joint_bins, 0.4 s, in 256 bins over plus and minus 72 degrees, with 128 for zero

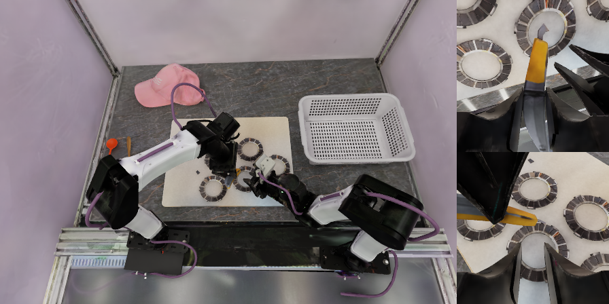R joints 57 96 22 59 3 0, 218 29 70, 55 80 -25, 82 -57 0, 26. L joints -38 88 64 -50 7 -38, 211 89 101, 13 -27 -95, -1 -96 27, 25. Camera -133 5 945, 44 10 -89, 11 -99 -6

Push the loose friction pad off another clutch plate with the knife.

128 130 128 128 128 128 81 129 129 125 129 128 128 0
